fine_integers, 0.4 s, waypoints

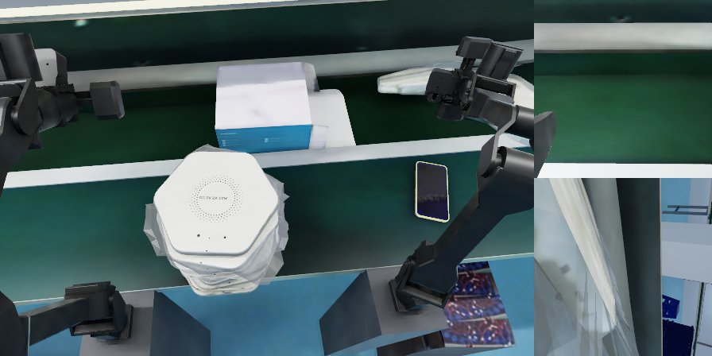R 486 -514 161, 87 -20 -44, 43 -11 90, 86. L 355 308 288, 77 1 -64, 1 -100 -1, 86. Camera -124 2 764, 50 -4 -86, -9 -100 0
48576,-51365,16139,16785,13211,8285,8600,35512,30776,28781,-28342,-38,-13340,8600

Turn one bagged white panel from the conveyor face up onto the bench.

48848,-51559,15369,16760,13194,8298,8600,35511,30769,28763,-28343,-38,-13338,8600
